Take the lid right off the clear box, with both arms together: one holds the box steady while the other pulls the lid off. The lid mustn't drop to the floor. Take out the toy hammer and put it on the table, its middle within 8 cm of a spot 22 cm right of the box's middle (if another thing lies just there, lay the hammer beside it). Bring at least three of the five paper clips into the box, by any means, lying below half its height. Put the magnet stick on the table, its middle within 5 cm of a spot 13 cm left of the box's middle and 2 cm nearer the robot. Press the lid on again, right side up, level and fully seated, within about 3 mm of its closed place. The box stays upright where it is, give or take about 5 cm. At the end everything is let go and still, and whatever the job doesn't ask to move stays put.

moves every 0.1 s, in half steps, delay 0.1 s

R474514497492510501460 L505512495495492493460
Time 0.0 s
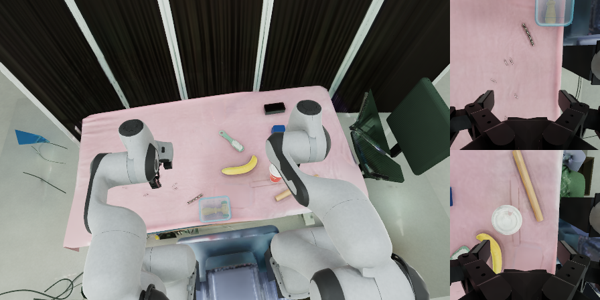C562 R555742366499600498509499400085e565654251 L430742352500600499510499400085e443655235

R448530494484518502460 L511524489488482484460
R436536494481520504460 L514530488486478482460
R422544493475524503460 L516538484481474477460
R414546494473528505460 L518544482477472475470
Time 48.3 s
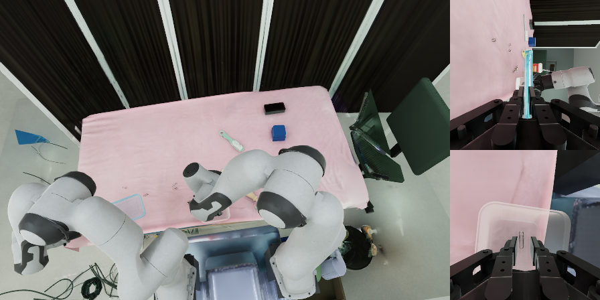C562 R484802334527594480524474407018e537654306 L369784323590516539515401507007e381681304

R465380520499482506526
R459410521499468508522
R457444519497458510513
R453474521495452509500
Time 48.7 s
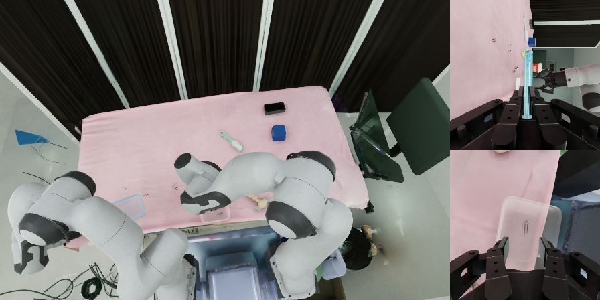C562 R477788339525595484537475410044e540652302 L369784323590516539515401507007e381681304

R451492524495448509500
R448500530495446507500
R442506533495444507500
R437510535495444507500
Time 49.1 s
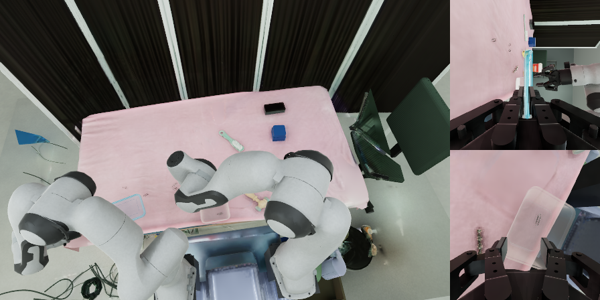C562 R470787343524597489560476423044e538653304 L369784323590516539515401507007e381681304

R433512534495444509500
R433514534497444510500
R433516534497444512500
R442516529497444512500
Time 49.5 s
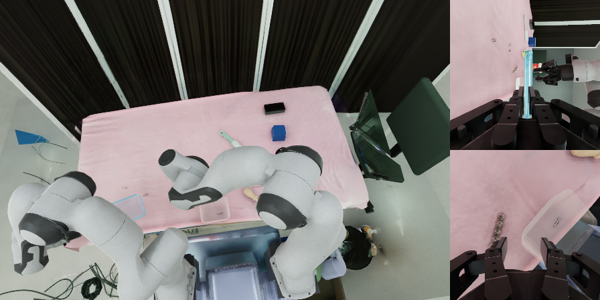C562 R461788348522597493579478443044e534656309 L369784323590516539515401507007e381681304

R448516526497444512500
R455514525499444512500
R457514523499444512500
R459512523499444512500
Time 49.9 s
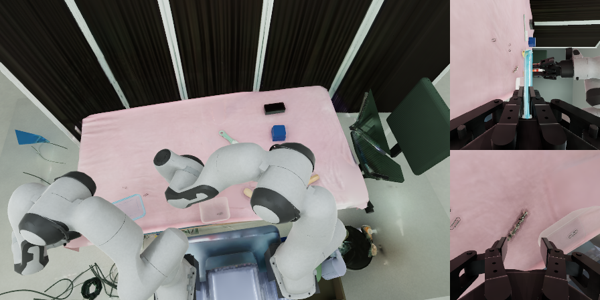C562 R454790351517598497593482468044e532658312 L369784323590516539515401507007e381681304

R459514523499444512500
R461514523497444512500
R461516523496444514500
R459516523496444514500
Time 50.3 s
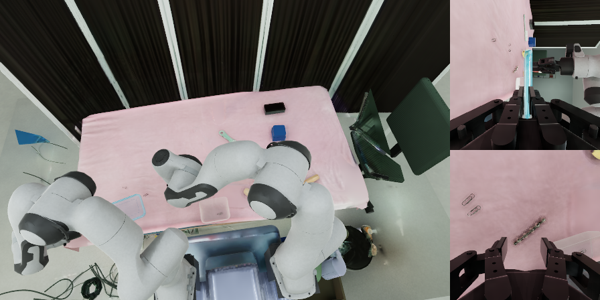C562 R449791354512599499599488495044e530660315 L369784323590516539515401507007e381681304

R459516523498444514500
R459516523499444512500
R459516521499444512500
R459518521499444512500
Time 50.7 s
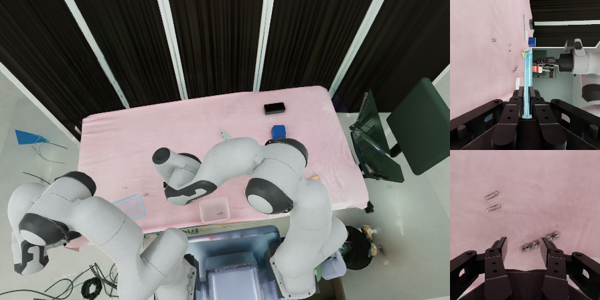C562 R444793357506600500597494522044e529663319 L369784323590516539515401507007e381681304

R459520519498444514500
R461528519499458510500
R464534518499472506500
R466534516500484504500
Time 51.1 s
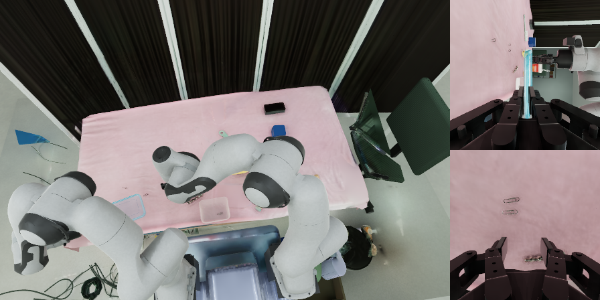C562 R439796360502600500591498542044e528666323 L369784323590516539515401507007e381681304

R468532514500490504500
R472528513500492502500
R476524511502494502500
R479520510502494502500
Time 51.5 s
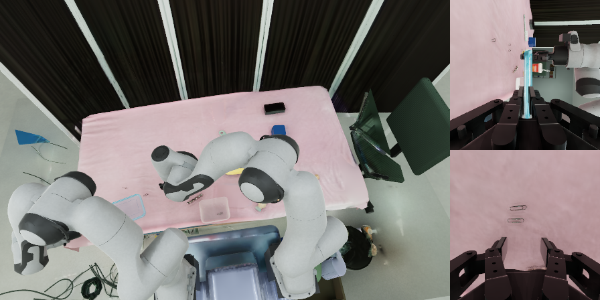C562 R436800362501600499589500545044e526670327 L369784323590516539515401507007e381681304

R479518510502494502500
R479518510502494500500
R481516508504494500500
R485512504504494500500
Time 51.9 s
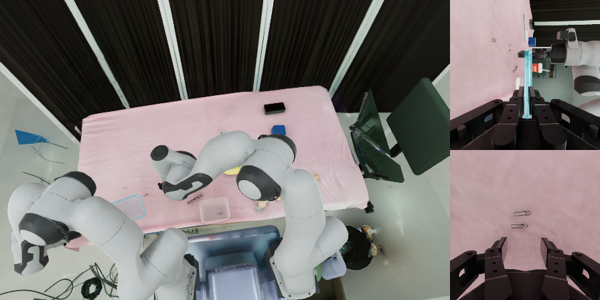C562 R434802363500600498589501546044e525672329 L369784323590516539515401507007e381681304

R492510503
R496506503
R495504505
R495504505
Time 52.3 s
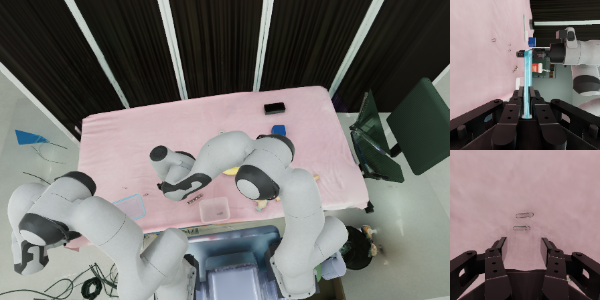C562 R433802362500600498588501547044e524673329 L369784323590516539515401507007e381681304

R496504503
R498502502
hold
hold
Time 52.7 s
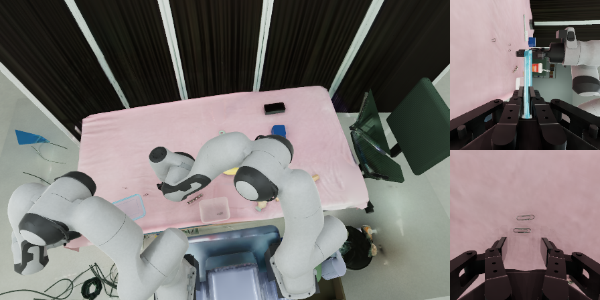C562 R433803363500600500588500548044e523673329 L369784323590516539515401507007e381681304

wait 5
R496512503
R491520505
R489524507500502500500
R491528505
